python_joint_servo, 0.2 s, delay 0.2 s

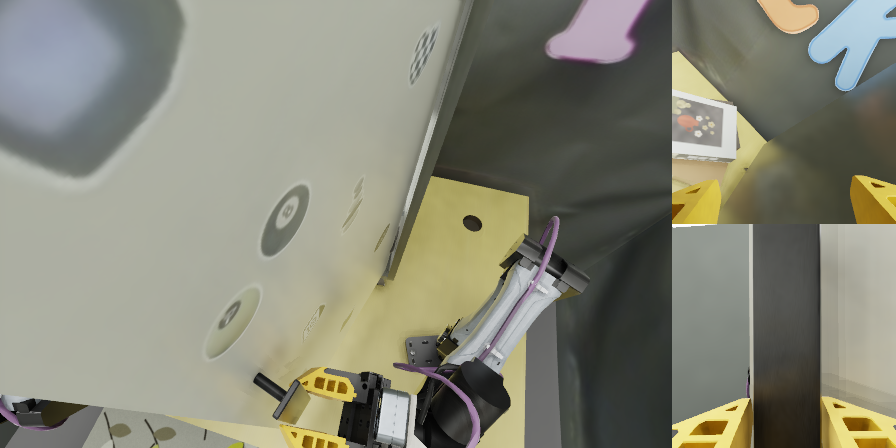R joints 135 70 54 60 52 -38, -125 -1 485, 24 87 43, 96 -28 1, 30. L joints -4 73 121 -71 3 -41, 279 282 509, 92 -11 -38, 17 -76 62, 63. Camera -153 -39 889, 50 -3 -86, -7 -100 0
right.servo_j([2.356, 1.216, 0.938, 1.048, 0.901, -0.665])
right.gripper.move(0.030)
left.servo_j([-0.066, 1.269, 2.119, -1.238, 0.049, -0.723])
left.gripper.move(0.063)

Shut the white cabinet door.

right.servo_j([2.173, 1.375, 1.069, 1.066, 0.919, -0.669])
right.gripper.move(0.000)
